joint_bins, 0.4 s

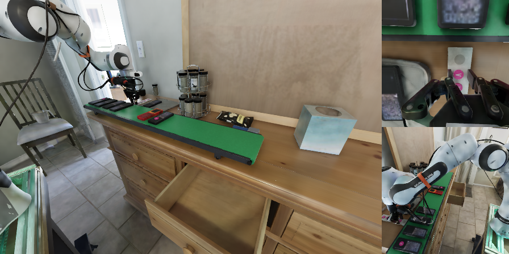R joints 24 42 10 -82 -8 123 22, 622 374 16, 0 0 -100, -25 97 0, 34. Camera 250 -611 335, 59 66 -47, 73 -68 -4

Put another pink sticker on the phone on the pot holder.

128 128 128 128 128 129 127 0
